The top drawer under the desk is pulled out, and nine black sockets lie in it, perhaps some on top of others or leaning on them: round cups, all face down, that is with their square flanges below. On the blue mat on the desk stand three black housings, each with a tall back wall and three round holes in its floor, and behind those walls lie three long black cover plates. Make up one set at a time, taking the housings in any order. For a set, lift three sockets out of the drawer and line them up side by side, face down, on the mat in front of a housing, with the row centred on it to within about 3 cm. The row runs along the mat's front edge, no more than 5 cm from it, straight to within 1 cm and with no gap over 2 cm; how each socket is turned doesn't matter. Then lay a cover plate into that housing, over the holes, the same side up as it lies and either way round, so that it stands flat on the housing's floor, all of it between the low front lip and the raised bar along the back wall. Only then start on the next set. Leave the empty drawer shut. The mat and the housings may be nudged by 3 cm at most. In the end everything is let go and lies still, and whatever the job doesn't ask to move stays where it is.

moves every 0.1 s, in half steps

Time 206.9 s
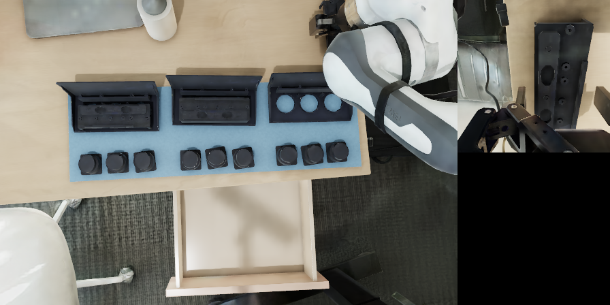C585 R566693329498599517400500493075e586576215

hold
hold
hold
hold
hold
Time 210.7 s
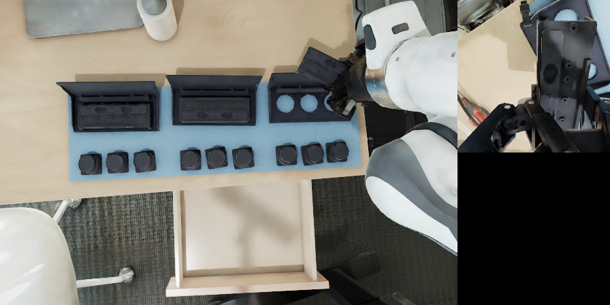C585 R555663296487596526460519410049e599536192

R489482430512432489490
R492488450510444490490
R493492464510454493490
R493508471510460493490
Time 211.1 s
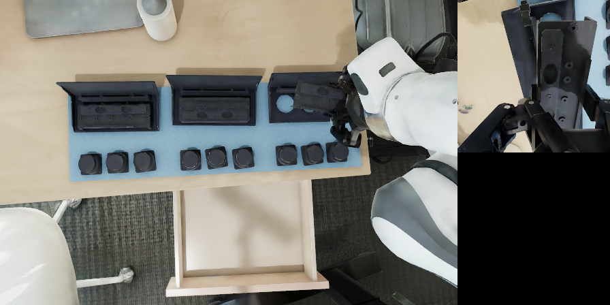C585 R553665287484595525486523404049e602534188

R489522473508464494490
R490522482509472496490
R494522495508478497490
R496512508506484498490
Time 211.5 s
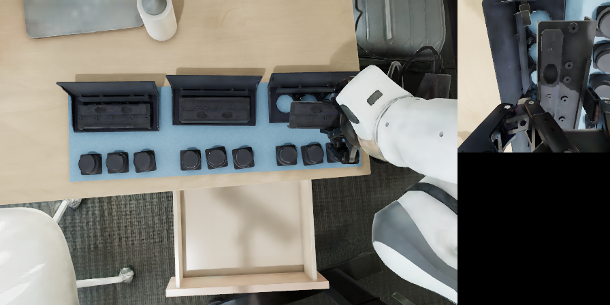C585 R552669281483595525498525403049e602534188

R497502517504488499490
R497494524506492501490
R498490526506494501490
R498490526506494501490
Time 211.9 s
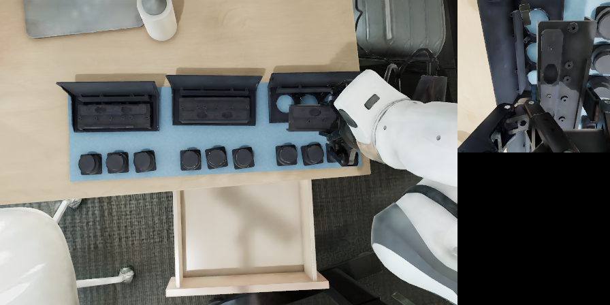C585 R552670280482595525500525403049e602535189

R498490526504494499490
R500492524
R499494520
R497498514
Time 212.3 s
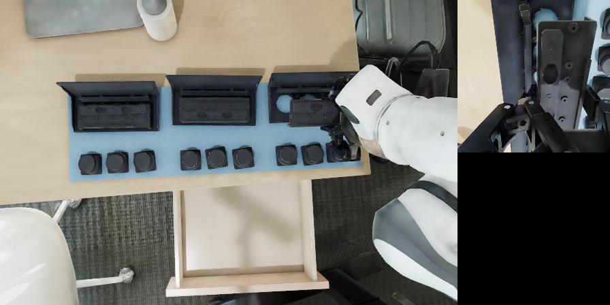C585 R552669283482595527503528404049e603535189

R497500507
R497502502
hold
hold
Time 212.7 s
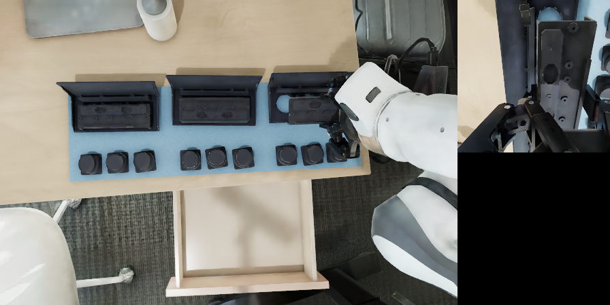C585 R552669284482595527503528404049e603536189

hold
hold
hold
hold
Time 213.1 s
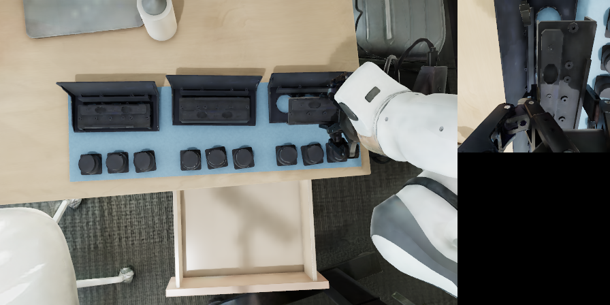C585 R552669283482595526503527404049e603536190

hold
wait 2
R499518506
R499540513
R497562521
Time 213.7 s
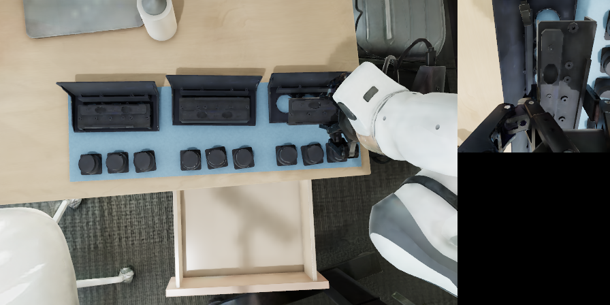C585 R552671284483595526503526404049e602537191

R496580529
R494584531
R492582532503504505490
R493572529504504507490
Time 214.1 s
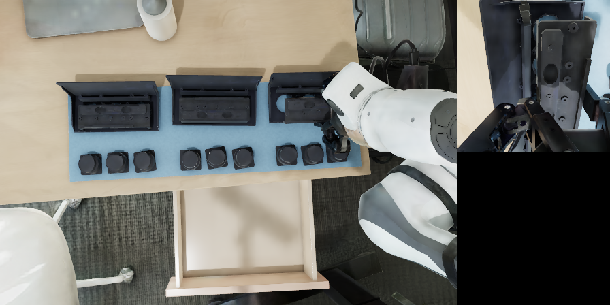C585 R552682286484596524504525403049e600543197

R494562526506504505490
R493546522505502504490
R495534518505502504490
R495520513505502504490
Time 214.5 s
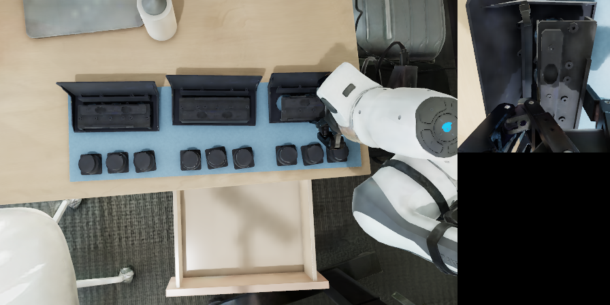C585 R552688289483595525504526403049e600549201

R495512511505504504490
R496508505505504504490
R495506503
R496506501
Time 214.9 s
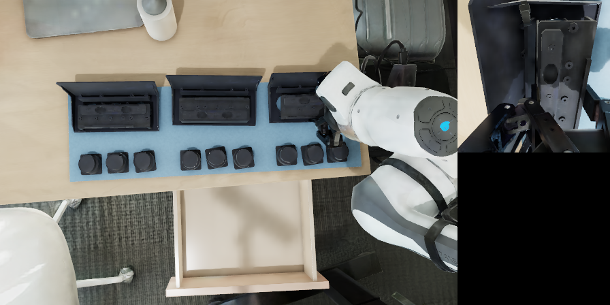C585 R552689290483595526503527404049e599550202

R497506502
R498506501
R497506499
hold
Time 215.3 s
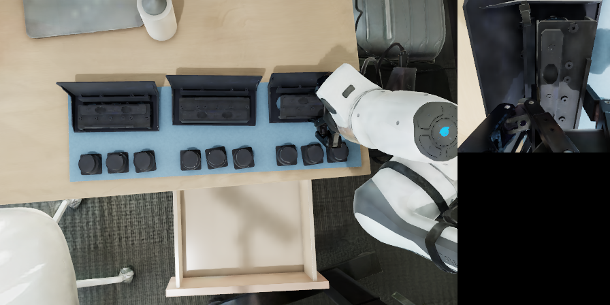C585 R552690289482595527502528404049e599550202

hold
hold
hold
hold
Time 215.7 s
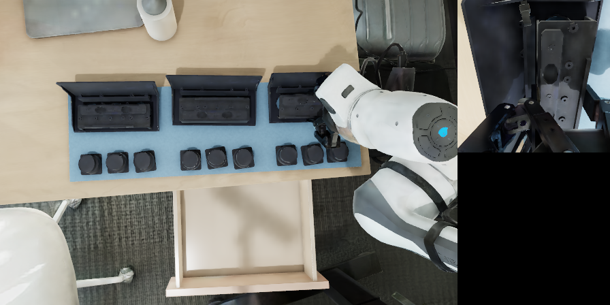C585 R551690290482594527502528404049e599551203

hold
hold
R502500499499500498514
R502500499499500498508
R502500499499500498508
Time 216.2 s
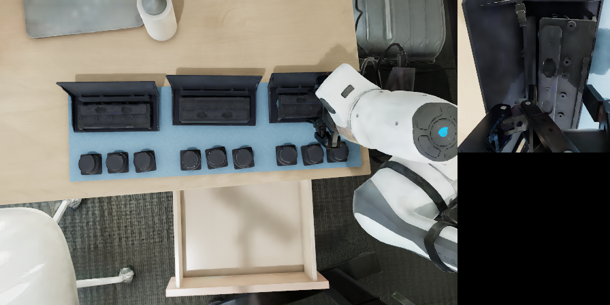C585 R551690290482594527502528404055e599551203

hold
hold
hold
hold
hold
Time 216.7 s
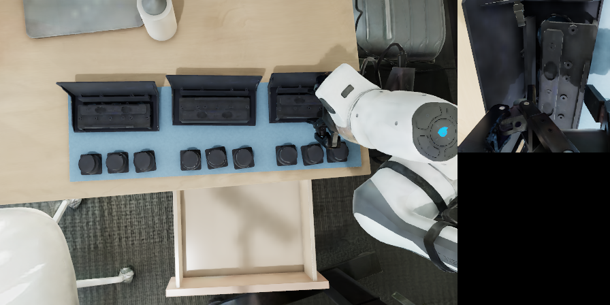C585 R551690290482595527502528404056e599551203

hold
hold
hold
R505478494
R508458487
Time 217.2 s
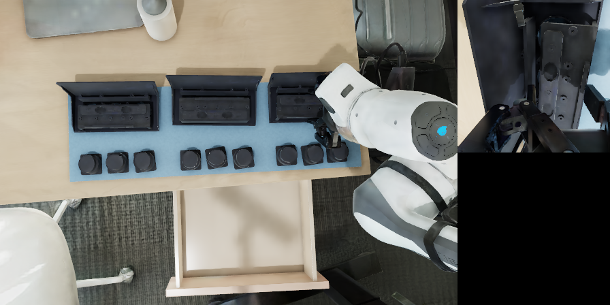C585 R551689290483595527502528404056e599550202

R511430471498500501460
R515406451498498501460
R509420410492490498460
R501442374485482496460
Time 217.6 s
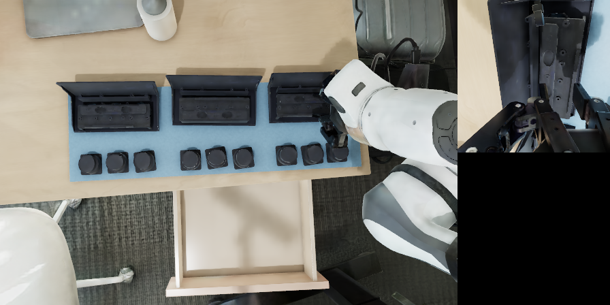C585 R552680286482595526503527404028e602543197

R485474331478474496467
R472496306473468496477
R468506292472464495488
R468510289472462495500
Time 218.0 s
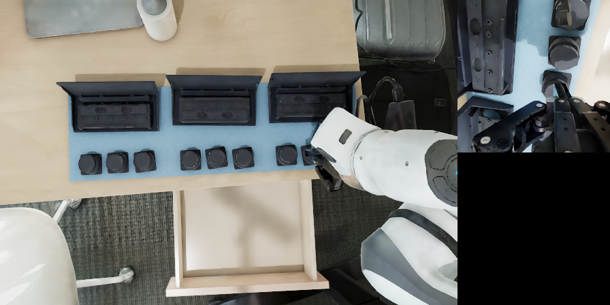C585 R547680261482598511517514403000e605537190

R468516292472462495500
R470522298472462495500
R471536307480464492500
R471548314487466492500
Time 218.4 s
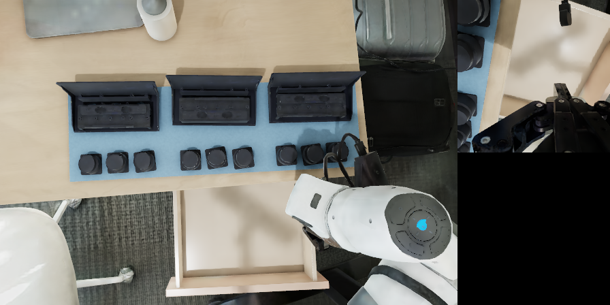C585 R541686232485599493535499406000e603534188

R470564324495466489500
R467576334499468488500
R463584342501470487500
R458588345500472490500
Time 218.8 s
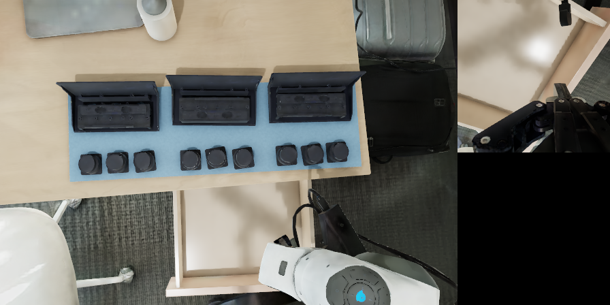C585 R538699206496599490550493414000e588537194

R454592350499472491500
R453598356496474493500
R454598374495478496500
R462598390494480495500
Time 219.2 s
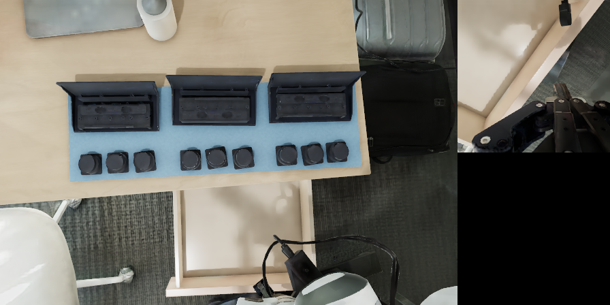C585 R533712185505599491562490422000e571546201

R469594415493486497500
R472590434493490500500
R474586455493496504500
R476584465493498504500
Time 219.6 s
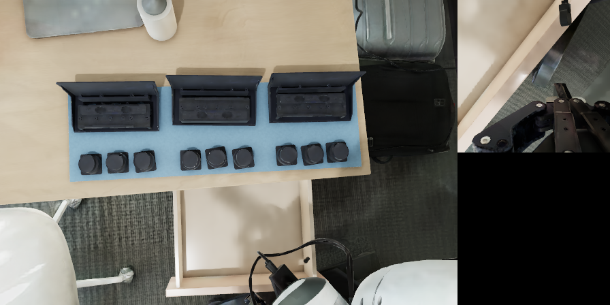C585 R531724177509599491566487426000e564559208

R479582473495500506500
R480582477493500504500
R484568480493502504500
R484556480493502504500
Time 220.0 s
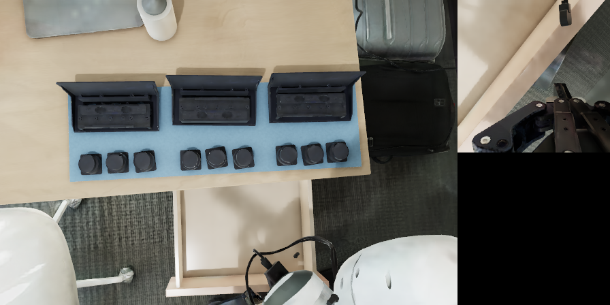C585 R531735176509599490566487426000e564570212

R485536481495500506500
R485520481495500506500
R486508483496500505500
R488500482496500505500
